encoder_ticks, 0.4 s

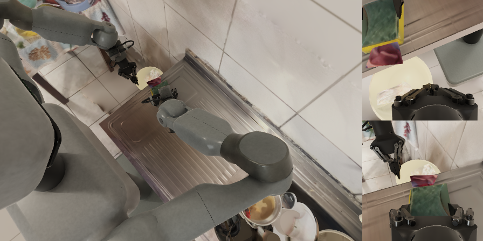R joints 32 74 -97 107 100 -12 22, 394 176 19, 25 59 -77, 94 -34 5, 77. L joints 148 14 -80 -97 -11 -14 41, 354 321 -47, 4 -45 -89, -93 30 -19, 4. Camera 160 -210 949, 21 24 -95, 74 -67 0
2413,2895,944,3267,3182,1910,2298,77,3737,2207,1141,944,1926,1892,2519,4

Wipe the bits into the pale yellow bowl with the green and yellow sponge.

2383,2916,981,3238,3182,1878,2306,60,3737,2207,1141,944,1926,1892,2519,0
